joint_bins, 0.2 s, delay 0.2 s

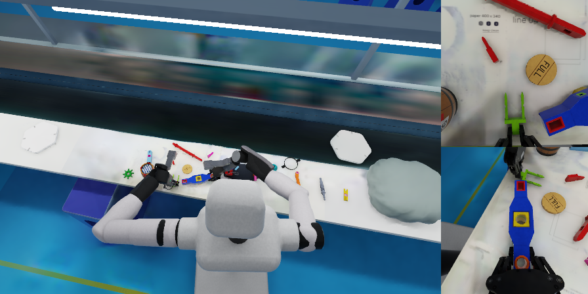R joints 42 13 -65 -70 3 22 58, 369 135 34, -14 63 -77, 98 21 0, 28. L joints -8 68 34 -107 -107 59 44, 320 343 21, 11 -1 -99, -12 -99 0, 13. Camera -113 34 1297, 47 3 -88, 2 -100 -2

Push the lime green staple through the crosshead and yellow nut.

128 128 128 128 128 128 128 0 118 144 129 108 85 116 158 0
